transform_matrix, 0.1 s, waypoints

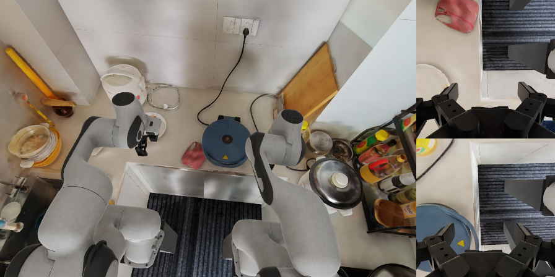R 322 -265 507, -3 2 -100, -100 2 3, 85. L 330 261 518, 1 -1 -100, -100 -1 -1, 85. Camera -93 -34 1405, 48 3 -88, 10 -99 2
right matrix: -0.020 -0.999 -0.029 0.322 -1.000 0.020 0.016 -0.265 -0.015 0.029 -0.999 0.507; gripper: 0.085
left matrix: 0.006 -1.000 0.006 0.330 -1.000 -0.006 -0.015 0.261 0.015 -0.006 -1.000 0.518; gripper: 0.085

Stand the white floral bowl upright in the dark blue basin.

left matrix: 0.006 -1.000 0.006 0.338 -1.000 -0.006 -0.015 0.263 0.015 -0.006 -1.000 0.512
